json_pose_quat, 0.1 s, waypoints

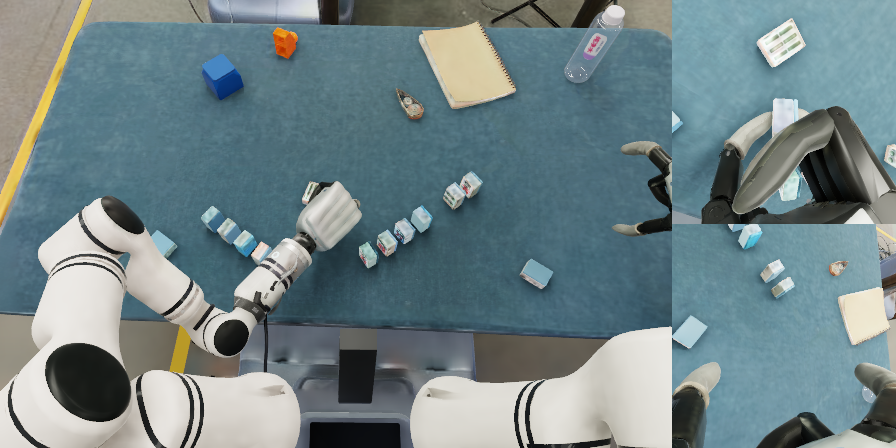R 324 -396 220, 45 44 -77, 87 -3 49, 100, tips 3 71 143, -1 162 136, -16 84 83, -30 82 71, -46 85 63. L 358 47 60, 31 -9 -95, 59 -76 27, 16, tips 17 93 119, 38 115 139, 35 81 84, 45 81 68, 59 83 57. Camera -4 7 856, 39 3 -92, 2 -100 -3
{"right": {"position": [0.324, -0.396, 0.220], "rotation": [0.019, 0.635, 0.695, 0.336], "gripper": 0.100, "thumb": [0.003, 0.071, 0.143], "index": [-0.001, 0.162, 0.136], "middle": [-0.016, 0.084, 0.083], "ring": [-0.030, 0.082, 0.071], "little": [-0.046, 0.085, 0.063]}, "left": {"position": [0.358, 0.047, 0.060], "rotation": [0.098, 0.928, 0.334, 0.132], "gripper": 0.016, "thumb": [0.017, 0.093, 0.119], "index": [0.038, 0.115, 0.139], "middle": [0.035, 0.081, 0.084], "ring": [0.045, 0.081, 0.068], "little": [0.059, 0.083, 0.057]}}

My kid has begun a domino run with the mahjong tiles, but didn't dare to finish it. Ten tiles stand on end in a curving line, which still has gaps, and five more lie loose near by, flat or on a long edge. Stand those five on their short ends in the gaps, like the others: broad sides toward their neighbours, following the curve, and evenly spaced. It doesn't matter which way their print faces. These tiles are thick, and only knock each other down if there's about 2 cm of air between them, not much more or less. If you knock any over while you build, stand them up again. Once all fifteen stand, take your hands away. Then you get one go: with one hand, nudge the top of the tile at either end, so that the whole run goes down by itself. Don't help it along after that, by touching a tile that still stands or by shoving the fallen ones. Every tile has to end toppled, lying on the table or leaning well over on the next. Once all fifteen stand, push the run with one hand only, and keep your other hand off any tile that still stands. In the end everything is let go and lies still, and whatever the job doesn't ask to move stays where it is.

{"left": {"position": [0.330, 0.049, 0.060], "rotation": [0.075, 0.939, 0.261, 0.209], "gripper": 0.000, "thumb": [0.017, 0.093, 0.120]}}
